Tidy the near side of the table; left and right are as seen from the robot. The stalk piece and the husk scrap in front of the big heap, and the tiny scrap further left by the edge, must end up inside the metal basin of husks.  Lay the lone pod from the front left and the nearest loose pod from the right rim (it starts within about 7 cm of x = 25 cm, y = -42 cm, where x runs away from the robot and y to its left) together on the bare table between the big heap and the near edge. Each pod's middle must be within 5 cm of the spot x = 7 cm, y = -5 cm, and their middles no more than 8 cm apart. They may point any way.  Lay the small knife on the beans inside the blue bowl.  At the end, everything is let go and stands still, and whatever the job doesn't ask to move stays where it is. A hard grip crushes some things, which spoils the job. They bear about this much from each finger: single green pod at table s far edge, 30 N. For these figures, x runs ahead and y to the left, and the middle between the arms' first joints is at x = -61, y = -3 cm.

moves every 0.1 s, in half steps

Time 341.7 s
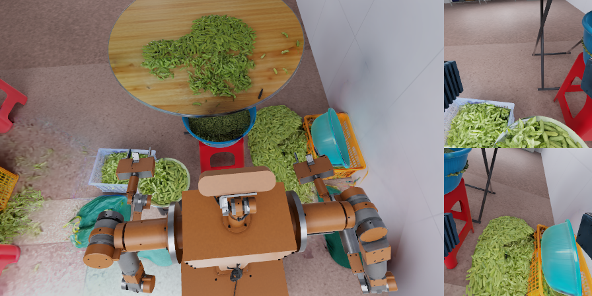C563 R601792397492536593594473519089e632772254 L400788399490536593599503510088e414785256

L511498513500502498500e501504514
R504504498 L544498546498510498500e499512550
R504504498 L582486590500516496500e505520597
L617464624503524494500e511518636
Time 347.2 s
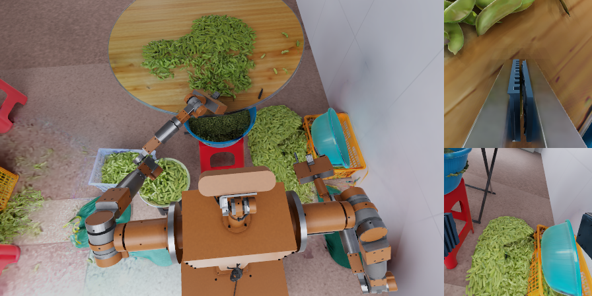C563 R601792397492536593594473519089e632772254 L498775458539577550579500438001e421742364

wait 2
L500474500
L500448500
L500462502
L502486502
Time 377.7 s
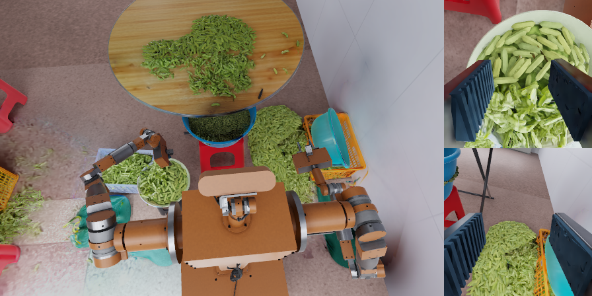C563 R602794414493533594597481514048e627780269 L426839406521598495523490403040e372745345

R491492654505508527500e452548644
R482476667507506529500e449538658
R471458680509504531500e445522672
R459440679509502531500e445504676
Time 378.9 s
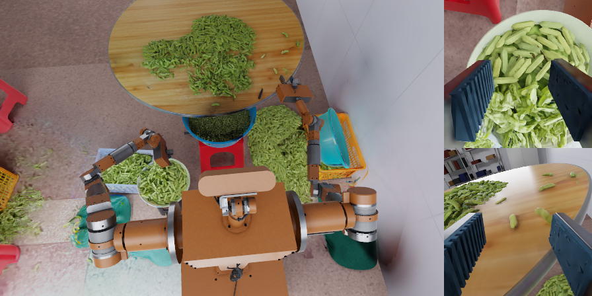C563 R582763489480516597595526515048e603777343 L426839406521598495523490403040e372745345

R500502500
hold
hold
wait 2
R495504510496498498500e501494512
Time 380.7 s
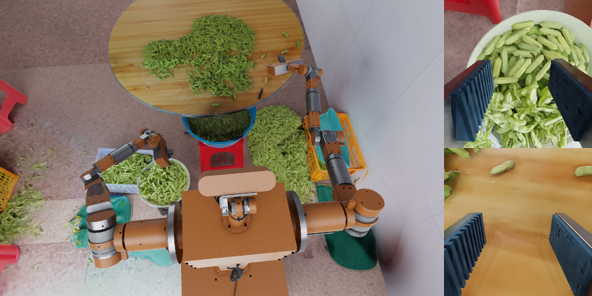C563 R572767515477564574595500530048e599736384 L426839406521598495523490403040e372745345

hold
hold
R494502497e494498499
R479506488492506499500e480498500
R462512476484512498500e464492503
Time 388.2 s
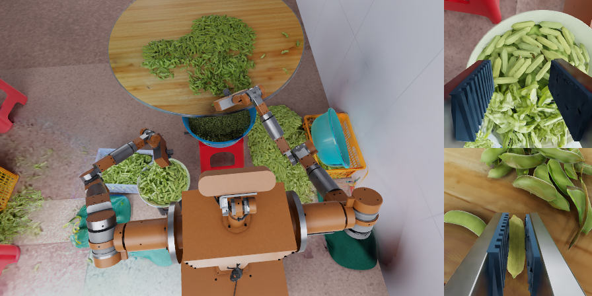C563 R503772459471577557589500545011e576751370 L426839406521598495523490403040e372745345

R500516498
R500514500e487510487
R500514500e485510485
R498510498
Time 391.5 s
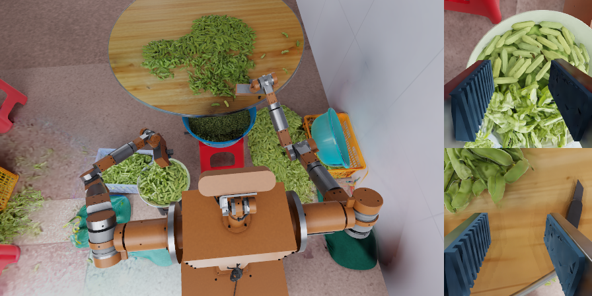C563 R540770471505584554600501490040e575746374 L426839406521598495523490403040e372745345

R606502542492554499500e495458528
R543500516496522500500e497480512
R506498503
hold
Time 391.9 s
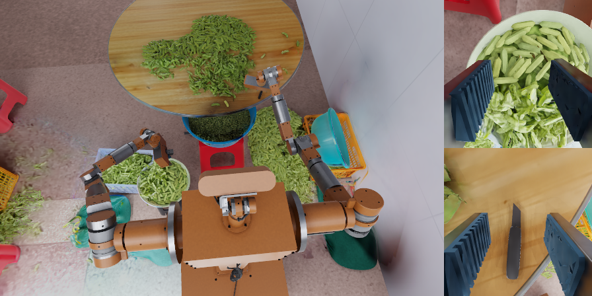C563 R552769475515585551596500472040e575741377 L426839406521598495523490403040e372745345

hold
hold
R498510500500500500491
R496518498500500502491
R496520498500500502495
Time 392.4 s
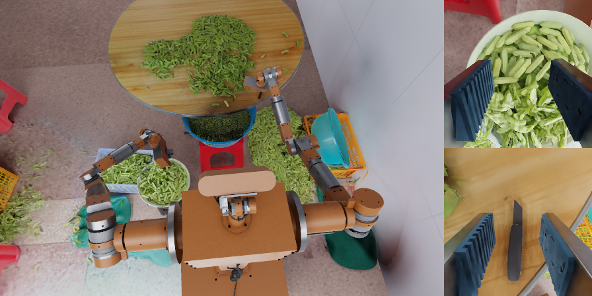C563 R551771475514585550596500473033e575742376 L426839406521598495523490403040e372745345

R496520498
R496518498
R498510498e487506491
R500508500e485506491
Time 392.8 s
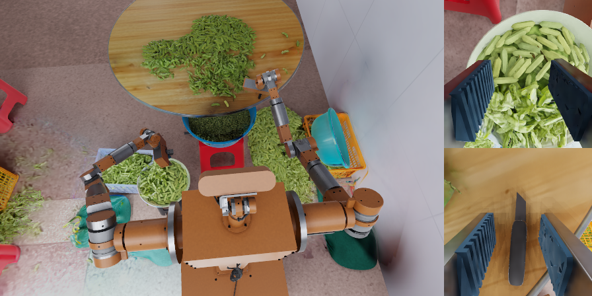C563 R550774475514585551596501473032e574743375 L426839406521598495523490403040e372745345

R496512500
R498510498
R500504498500500500468
R500500500500500500468
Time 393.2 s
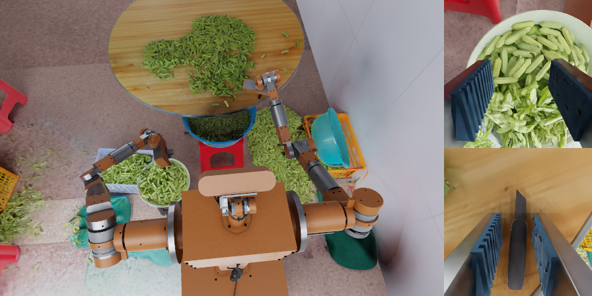C563 R551775475514585551596500473016e573744374 L426839406521598495523490403040e372745345

R500500500500500500478
R500500500500500500490
R500500500500500500490
R500500500500500500490
R500488500
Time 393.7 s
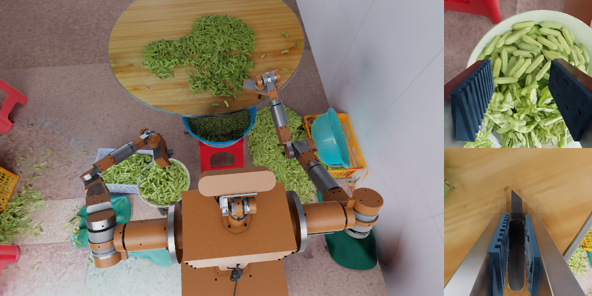C563 R551776475514585551596500473011e573744374 L426839406521598495523490403040e372745345

R500476500
R500472500
R500472502
R500484502
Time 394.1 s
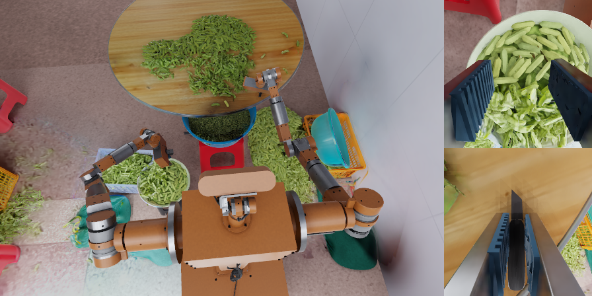C563 R551772475514585550596500472011e573742375 L426839406521598495523490403040e372745345

R500496500e488500497
Re490502495
hold
hold
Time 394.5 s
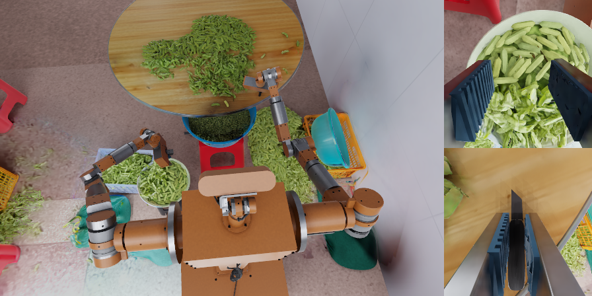C563 R550770475514585550596500473011e572742375 L426839406521598495523490403040e372745345

hold
R502498498502502498490e502506498
R509494495511504495491e509520491
R509490485519506490490e520540480
R501492468525506488490e529554471
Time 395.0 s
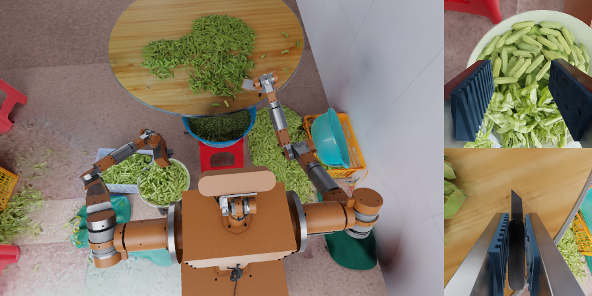C563 R550768472519579558595499470011e574748372 L426839406521598495523490403040e372745345

R487496449529502487490e540566462
R463504426531496489490e544570456
R441518404531488491490e547570448
R431532385525482494490e547566446
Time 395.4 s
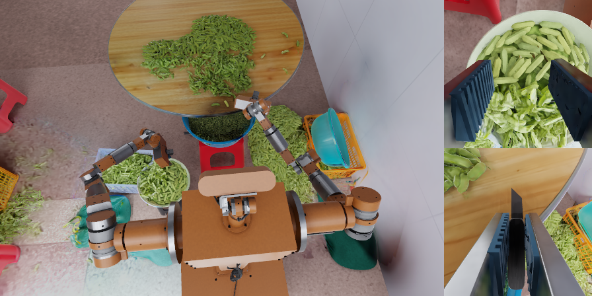C563 R541770455521562575597500474011e583761363 L426839406521598495523490403040e372745345

R430542375518478500490e545558448
R435546379514478501490e541546452
R450542395508482503490e532534461
R472528433502488502490e518520478
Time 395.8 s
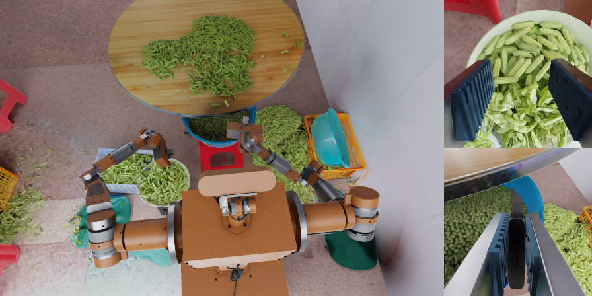C563 R529779432508556582599502489011e591770354 L426839406521598495523490403040e372745345

R491512473e507508491
R497502494
hold
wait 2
R490508501500498498490e498498502
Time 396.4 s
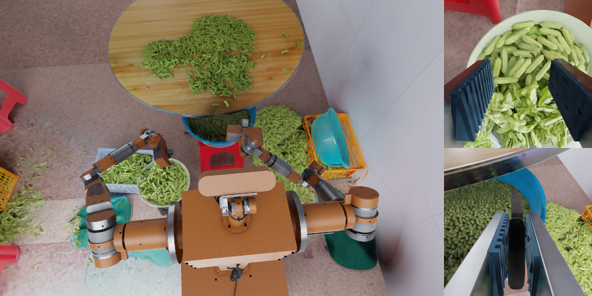C563 R528779430507556582599503490011e591771353 L426839406521598495523490403040e372745345

R465530509495488493490e495490514
R436556518487476491490e492480525
R419578524481468488490e488472537
R417592524477466488490e486464545
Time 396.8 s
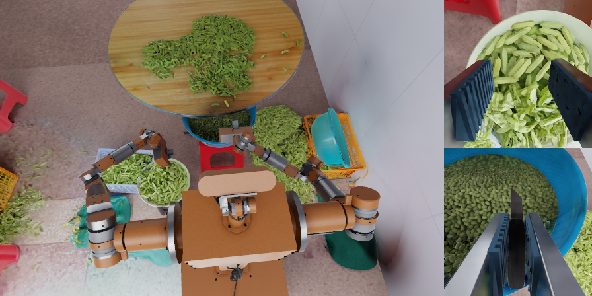C563 R514793434496565576599496509011e590766359 L426839406521598495523490403040e372745345

R427598527475470490490e483458547
R441594532474474494490e483454549
R458582538476480498490e485452547
R478564544482488500490e486454541
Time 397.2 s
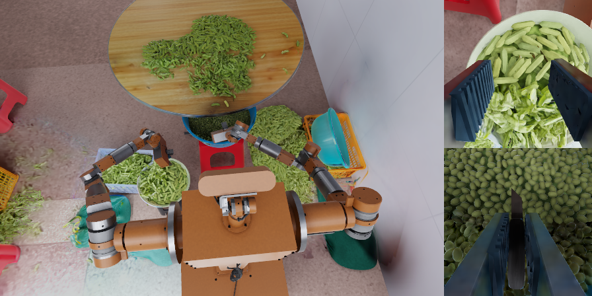C563 R502813440485578561596496528011e587757368 L426839406521598495523490403040e372745345

R490544545486494503490e487460533
R497528536490498503490e490468525
R502514526e494480516
R501504510e497494506
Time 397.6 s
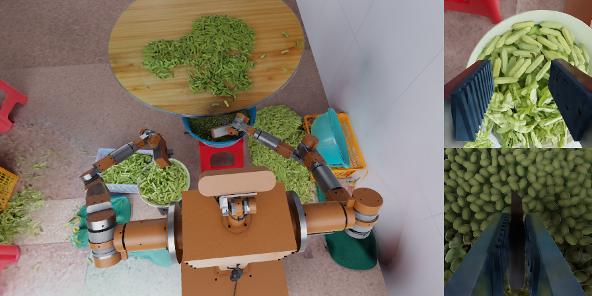C563 R501818447483581556595500530011e585751373 L426839406521598495523490403040e372745345

hold
hold
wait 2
R500506500
R500512500
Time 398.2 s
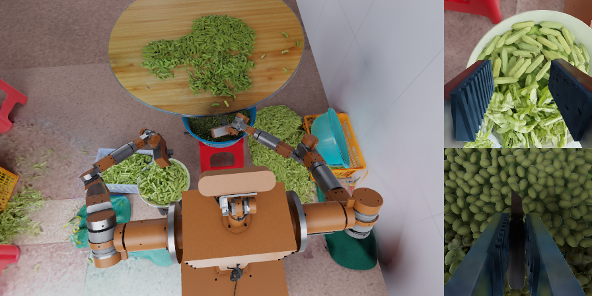C563 R501819447483581556595500530011e584752372 L426839406521598495523490403040e372745345

R500514498
R500510500e489530471
R500510500e485536464
R499514494
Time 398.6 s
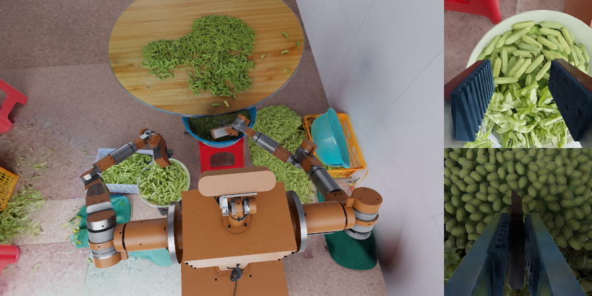C563 R501821448483581556595499530011e582756369 L426839406521598495523490403040e372745345

R498512496
R500506498500500500520
R500500500500500500520e495512487
R502502500500500500514e495510487
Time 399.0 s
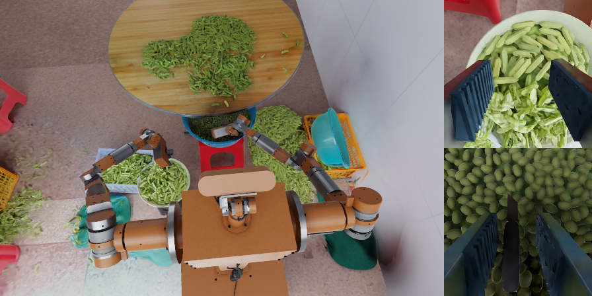C563 R501821449483581557595499530028e582757367 L426839406521598495523490403040e372745345

R496504496
hold
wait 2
R500492498
R500484498
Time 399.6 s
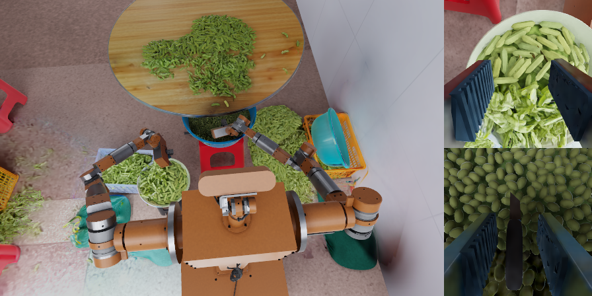C563 R501821448483581556595499530029e581758367 L426839406521598495523490403040e372745345

R500480498e493510487
R500480502e491512485
R498490498
hold
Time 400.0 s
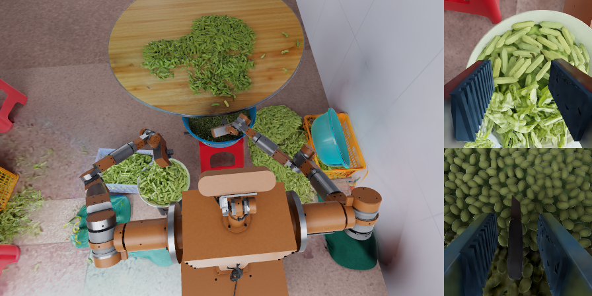C563 R501818447483581556595499530029e581759365 L426839406521598495523490403040e372745345

hold
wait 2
R499498494e498504496
R496488476506502499500e500516482
R496472455514506497500e501532466
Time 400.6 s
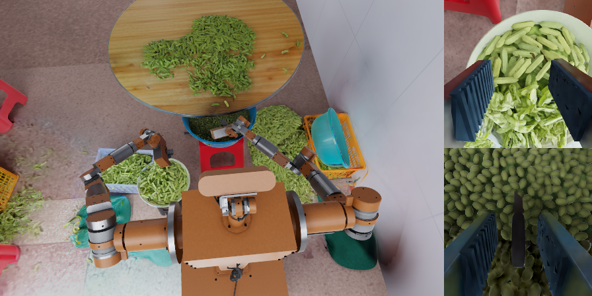C563 R501816444485579559596497529029e581762362 L426839406521598495523490403040e372745345

R501454446520510498500e501542452
R508436438524514502500e500546442
R516424439526520506500e502544440
R525420444525522510500e500540442
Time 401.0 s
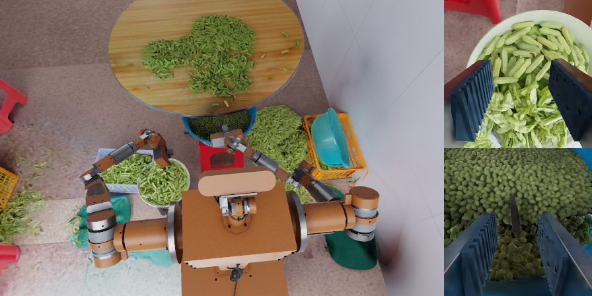C563 R504803433492568572598494517029e581770352 L426839406521598495523490403040e372745345

R526434456519518512500e501530452
R521460472511514507500e501518470
R505486488504504502500e499506490
R500496498
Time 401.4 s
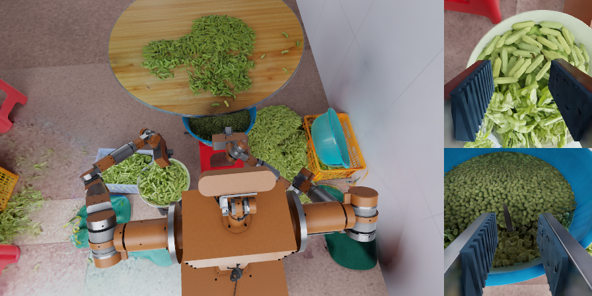C563 R507793427495560580600498507029e581774345 L426839406521598495523490403040e372745345

hold
hold
hold
hold
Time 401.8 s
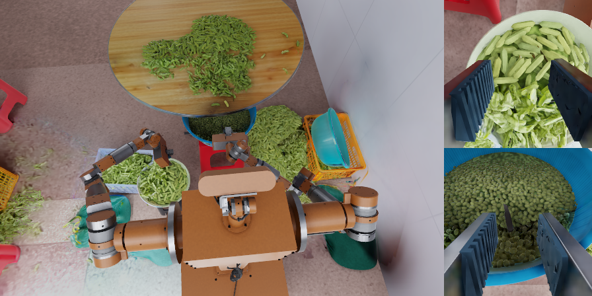C563 R507793427495560580600498507029e581774345 L426839406521598495523490403040e372745345

hold
hold
hold
hold
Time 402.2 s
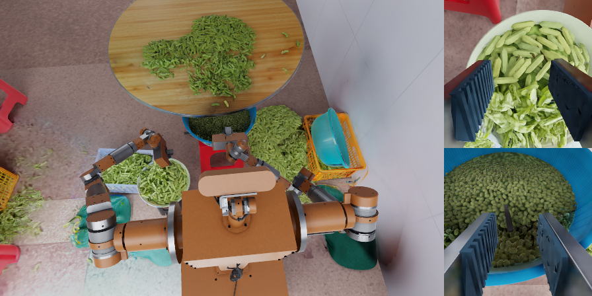C563 R507793427495560580600498507029e581774345 L426839406521598495523490403040e372745345

hold
hold
hold
hold
